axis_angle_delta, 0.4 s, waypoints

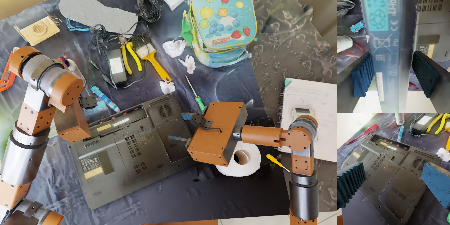R 477 -38 162, 25 72 -65, 82 -52 -25, 75. L 512 221 183, 0 0 -100, -95 -30 0, 45. Camera 336 48 800, 28 -8 -96, -5 -100 7

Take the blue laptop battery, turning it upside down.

right position: 0.4 3.4 0.9; rotation: 0.72 -0.48 0.50 30.8; gripper: 7.5
left position: -1.8 -4.9 0.5; rotation: -0.02 0.00 -1.00 15.3; gripper: 3.0
